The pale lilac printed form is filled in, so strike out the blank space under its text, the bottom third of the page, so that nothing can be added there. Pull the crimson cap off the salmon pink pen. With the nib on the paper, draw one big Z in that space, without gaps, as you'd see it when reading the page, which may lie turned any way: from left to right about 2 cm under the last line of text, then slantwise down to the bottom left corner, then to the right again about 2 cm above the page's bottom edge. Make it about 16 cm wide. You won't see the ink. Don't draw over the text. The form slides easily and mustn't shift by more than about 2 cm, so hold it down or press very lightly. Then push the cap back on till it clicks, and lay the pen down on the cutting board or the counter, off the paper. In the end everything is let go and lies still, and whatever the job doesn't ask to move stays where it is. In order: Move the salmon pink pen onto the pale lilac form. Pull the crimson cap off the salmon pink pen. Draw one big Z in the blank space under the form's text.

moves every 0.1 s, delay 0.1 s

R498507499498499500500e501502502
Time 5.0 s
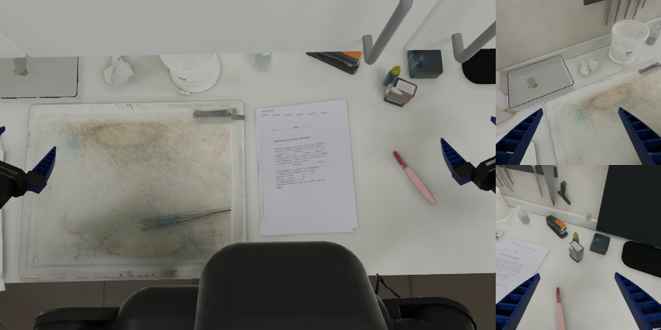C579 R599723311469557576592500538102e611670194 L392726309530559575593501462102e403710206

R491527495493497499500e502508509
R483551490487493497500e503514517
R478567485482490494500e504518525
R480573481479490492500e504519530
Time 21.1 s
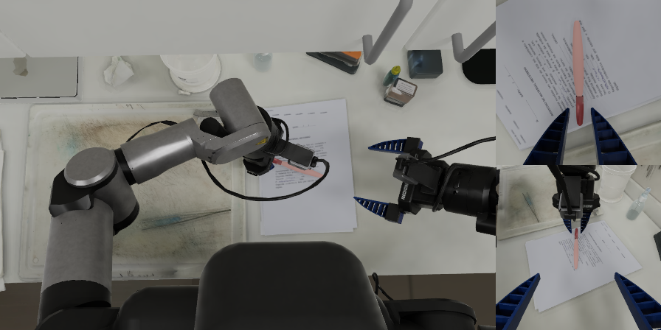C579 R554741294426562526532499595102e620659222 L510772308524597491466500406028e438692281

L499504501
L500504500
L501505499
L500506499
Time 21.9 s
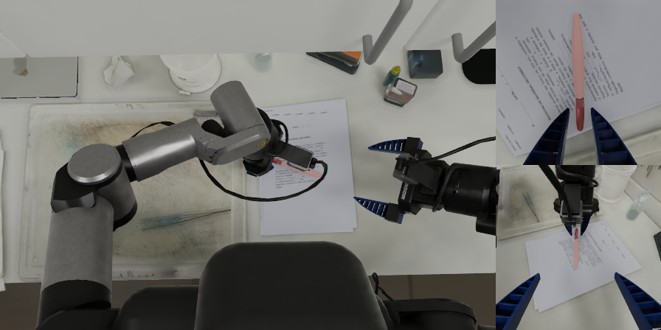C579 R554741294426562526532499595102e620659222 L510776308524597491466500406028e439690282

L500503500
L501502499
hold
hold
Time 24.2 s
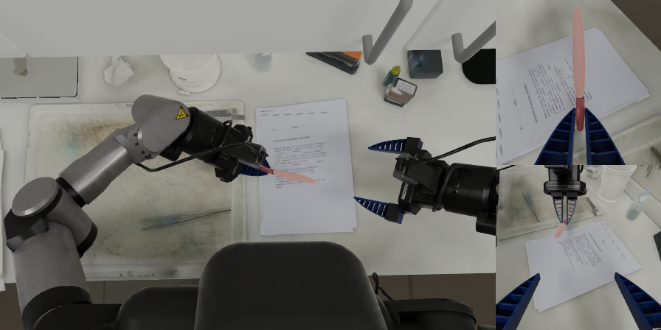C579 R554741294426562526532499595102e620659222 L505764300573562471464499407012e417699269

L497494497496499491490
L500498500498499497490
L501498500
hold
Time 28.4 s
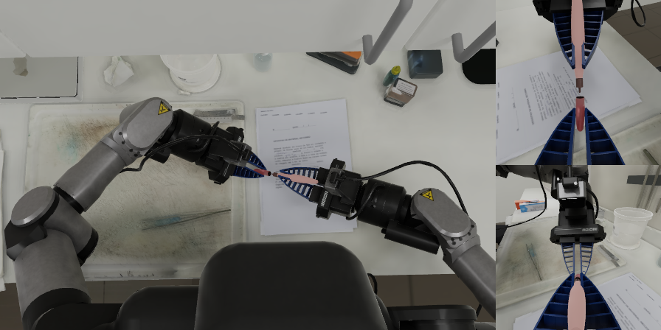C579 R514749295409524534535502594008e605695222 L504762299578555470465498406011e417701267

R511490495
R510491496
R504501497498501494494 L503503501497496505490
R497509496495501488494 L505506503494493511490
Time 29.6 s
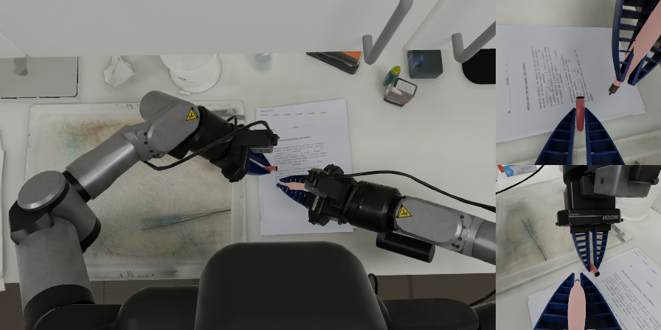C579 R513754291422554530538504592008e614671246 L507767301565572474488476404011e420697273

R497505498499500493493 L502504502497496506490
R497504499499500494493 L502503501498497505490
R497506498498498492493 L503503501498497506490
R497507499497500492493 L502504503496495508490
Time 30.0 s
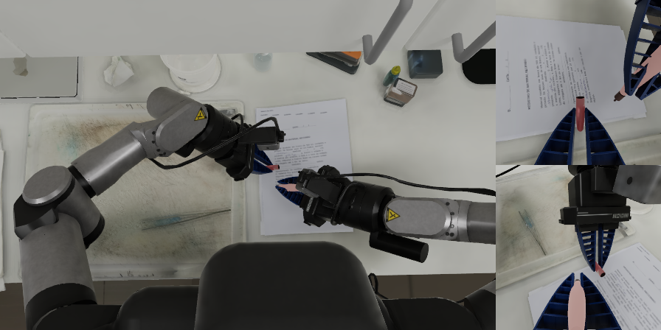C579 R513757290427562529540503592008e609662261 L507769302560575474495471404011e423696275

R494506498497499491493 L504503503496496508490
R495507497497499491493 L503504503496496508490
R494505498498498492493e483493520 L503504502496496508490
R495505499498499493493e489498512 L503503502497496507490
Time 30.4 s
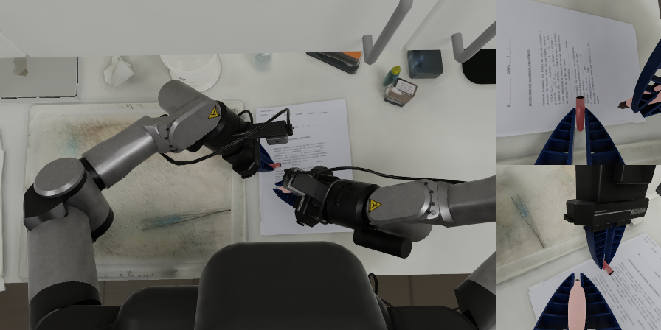C579 R511760289436572526539503592008e601657272 L509770303553580473505465407011e428694278

R495504499498500494493 L502503502498497506490
R495503500498500495493 L502503501498497505490
R496504499498500495493 L502503501497497505490
R497504499499500495493 L502503501497497505490
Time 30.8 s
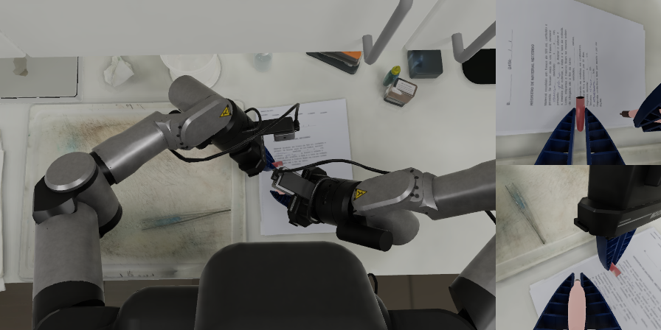C579 R510762289442578523541503591008e596656276 L510772304548583472513462408011e432693280

R497503499499500496493 L502502502498497504490
R497503499499500496493 L501502501498498504490
R498502500499499497493 L500501501499499503490
R497502499499499497493e498504501 L501501501499499503490
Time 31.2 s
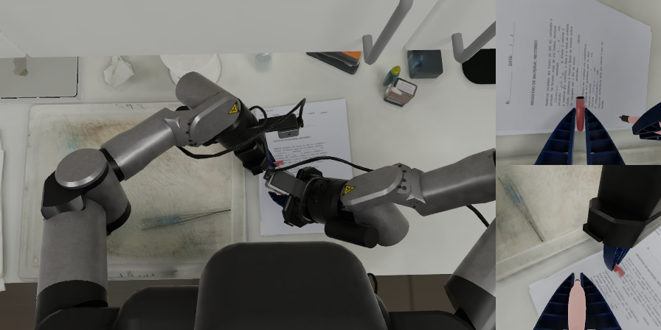C579 R509763288446581522540502591008e593657279 L510772304545585472518460410011e436692281

R498503500499500496493e498506501 L501502501498498504490
R497503499498501496493 L502502501498497504490
R497504499498500496493 L501502502498497504490
R498504501499500496493 L501503501498498505490
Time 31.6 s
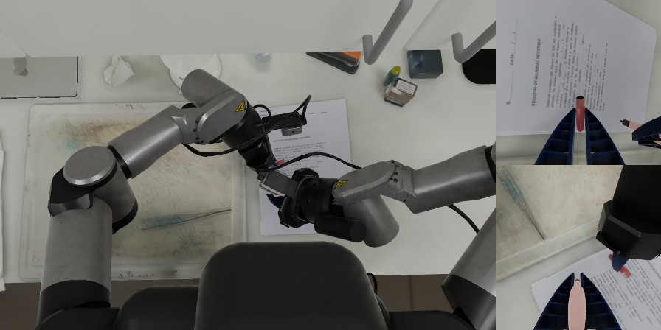C579 R508765287451585520541503591008e591658281 L511773305542586471523459412011e439691281

R499504501499500495493e496507502 L502502501498498505490
R498504500499500495493e498510500 L502502501498498504490
R497502500 L500501501499498502490
R498500500 Le502495503
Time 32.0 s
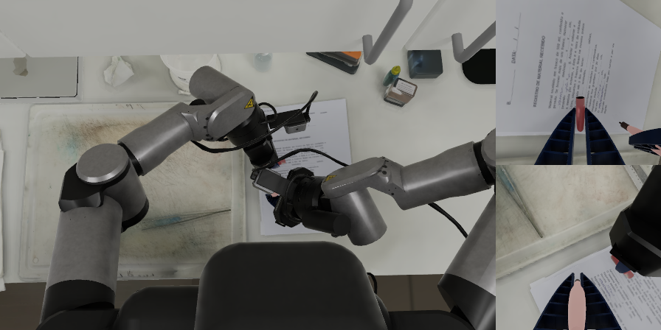C579 R507766287456588519541501591008e588659282 L511774305538587470528458414011e443690282

Le501495503
hold
hold
hold
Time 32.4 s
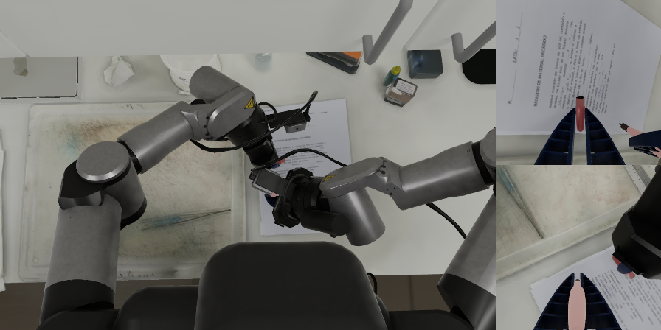C579 R507766287456588519541501591008e588659282 L511774305538588470528458414012e443689283

hold
hold
hold
hold
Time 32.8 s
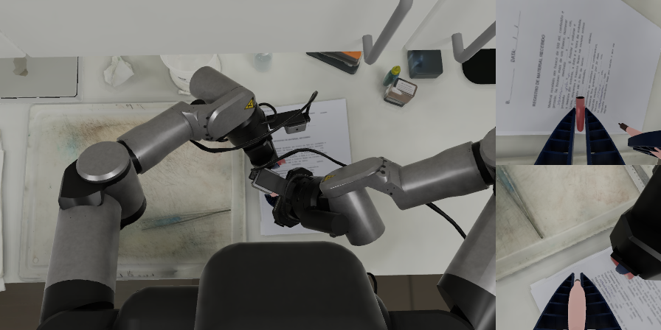C579 R507766287456588519541501591008e588660282 L511774305538587470528458414012e443689283

hold
R500502500
R500504500
R501504500
R501504499e510514491
R500504499e512516489
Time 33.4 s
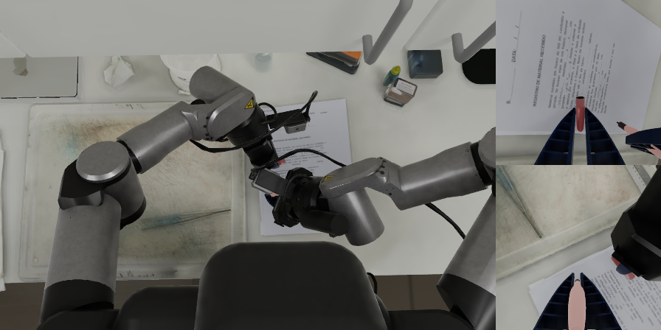C579 R507767287456588518540500592008e589661281 L511774305538587470528458414012e443689283

R501504500
R501503501
R501503501
R500503500e507511492
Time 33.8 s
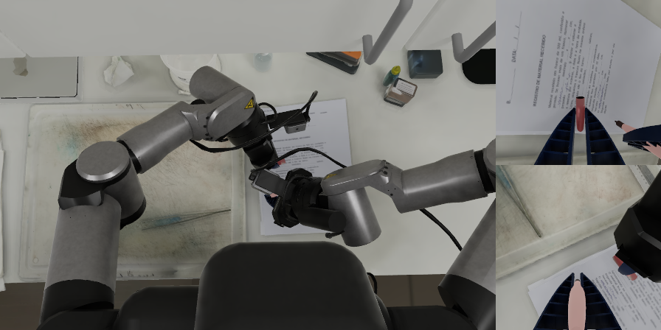C579 R508769288456588519541501591008e591665279 L511774305538587470528458414012e443689283

R500503499e508513491
R501504500
R502504500
R500500500
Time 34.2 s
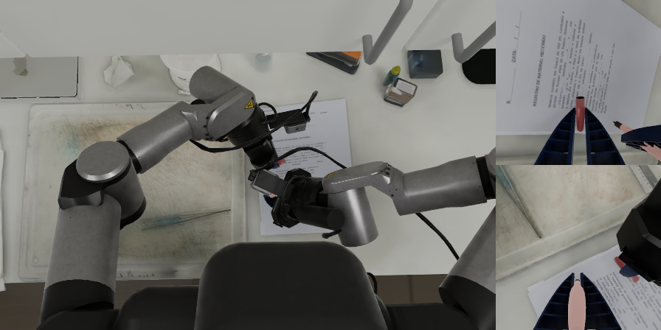C579 R507769287456588519541501591008e592668277 L511774305538587470528458414012e443689283

hold
R500499500
hold
hold
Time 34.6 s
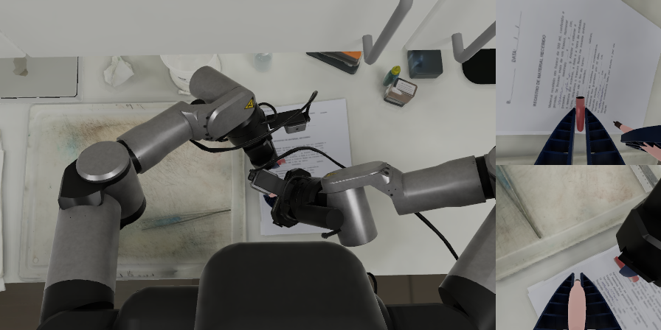C579 R507769288456588519541501591008e592668277 L511774305538587470528458414012e443689283

hold
R502501499 L500501500
R504503499501499501493 L501503500
R503505500 L501504499
R502506499 L502505498
R504505499 L502506498
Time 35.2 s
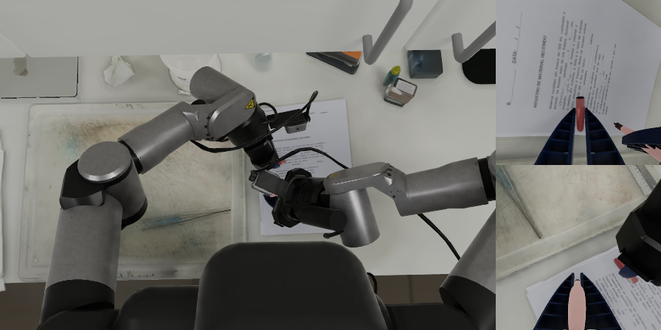C579 R507769288454587519540501592008e593668276 L512775305538587470528458414012e444689283

R508503499e507505493 L501506497
R513502498e511502490 L501505497
R517503499 L501504498
R518503499 L500504498
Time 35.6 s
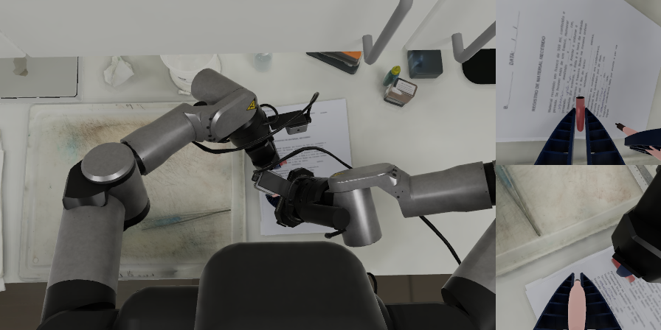C579 R509769288454587519540501592008e596668274 L512776305538587470528458414012e444690282

R519503499 L499503498
R519503499 L499503498e502497502
R519504499 L499503498e502496502
R519504499e512499488 L497503499
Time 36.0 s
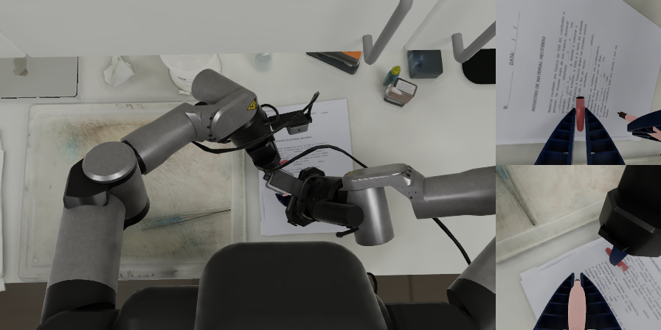C579 R515769288454587519540501592008e600666271 L513776305539587470528458414012e445689283

R520504499e512499487 L497502499
R520505499 L497502499
R518505500 L497503499
R519505499 L497503499
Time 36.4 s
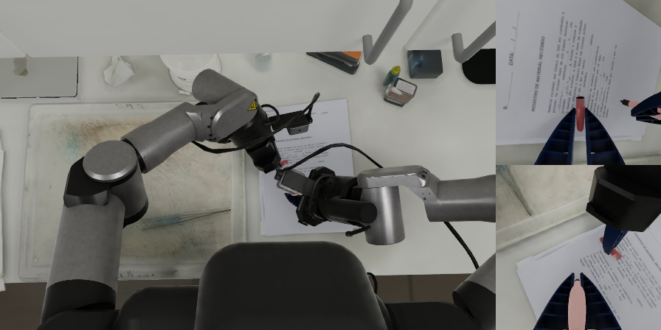C579 R519769288453586519539501592008e603664268 L513776305539587470528458414012e445689283

R521505499 L497503499
R523505500499502497493 L497503499
R523506500499501497493 L497503499
R524505500e509496488 L498503499
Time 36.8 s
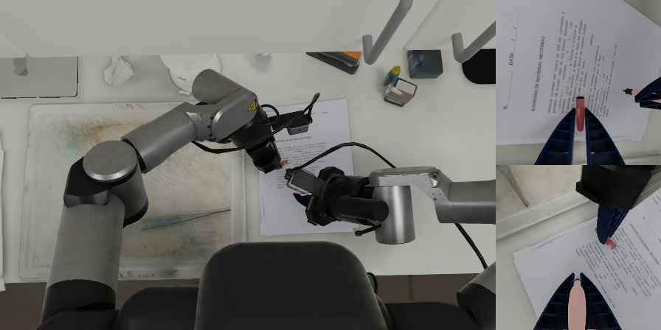C579 R525769288453587519539501592008e606662265 L513776305539587470528458414012e445689283

R525505500e510497486 L498503499
R524505500499503498493 L497503499
R520505500 L497502499
R521504500 L497502499
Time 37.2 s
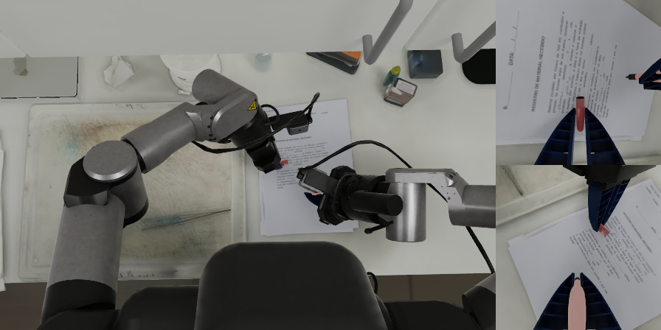C579 R531769289454587519540501592008e609660262 L513776305539587470528458414012e445689283

R523505499 L497502499
R524505500 L497502499
R523505500 L498503499
R524504500 L498503500
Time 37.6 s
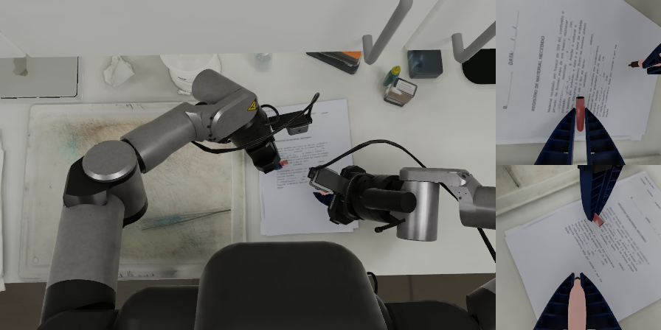C579 R536769289454587519540501592008e610657260 L513776305539587470528458414012e444689283

R525504500e507495488 L498503500
R525504500e507496488 L498502500
R520504499 L497501500
R519504499 L497500500
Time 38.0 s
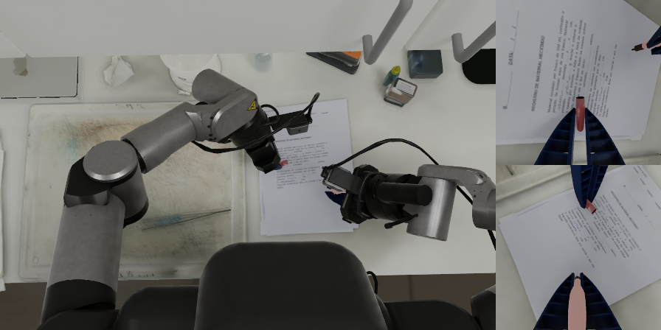C579 R542769289454587519540501592008e612655257 L513776305539587470528458414012e445688283

R519504499 L497501500e501496502
R518504499 L499501500e502496502
R515504499 L499501500
R509504498e504504492
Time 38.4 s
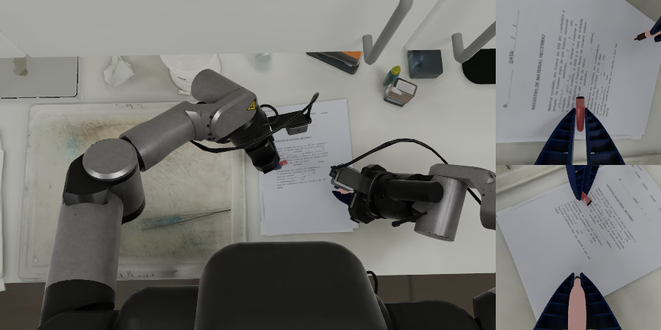C579 R546769289454587519540501592008e613653256 L512776305538587470528458414012e444687283

R505504497e504507491 L499502500
R500504494 L499502500
R495503492
R491502490
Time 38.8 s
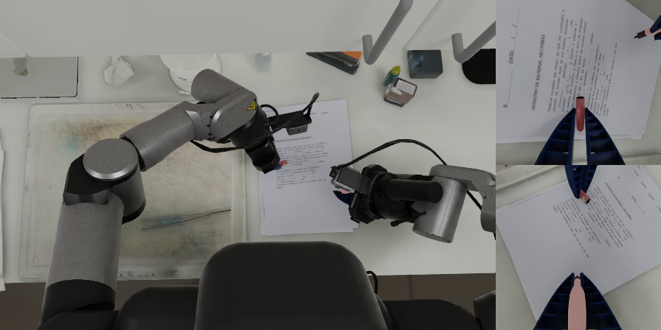C579 R545769289456587520541499591008e614655254 L512776305538587470528458414012e444687284

R487501488 L499501500
R487502488e500509498 L498500500
R482502488
R485504491
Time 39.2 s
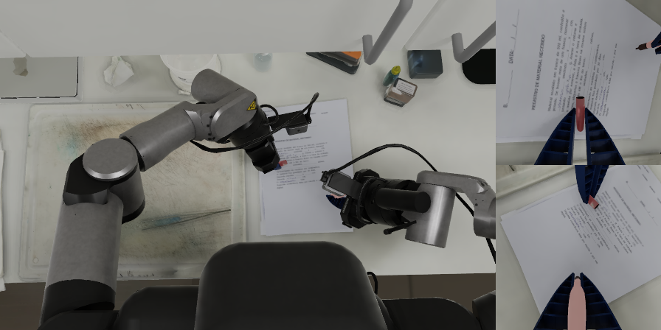C579 R540769286456588520541500591008e614658254 L512776305538587470528458414012e444687284

R485504490 L500501500
R486502489
R487501487
R491501490
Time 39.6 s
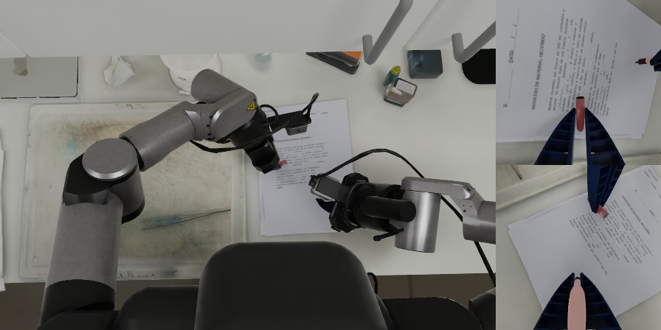C579 R535769284456588520541500591008e613662254 L512776305538587470528458414012e444687284

R491501492
R488502493
R485502491
R486502490 L499500501
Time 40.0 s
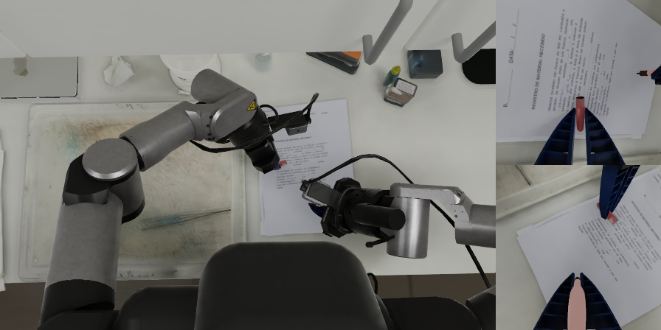C579 R530769282456588520541500591008e612666255 L512776305538587470528458414012e444687284

R487501490
R485503491
R485503491
R486503491 L500501500
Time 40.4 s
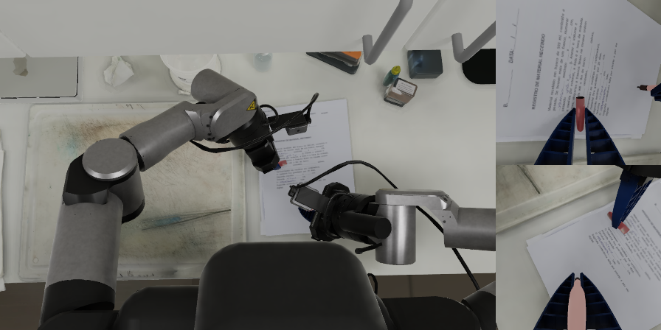C579 R524769280456587520541500591008e610670256 L512776305538587470528458414012e444687284

R491501491
R491501491
R490501492
R486501491
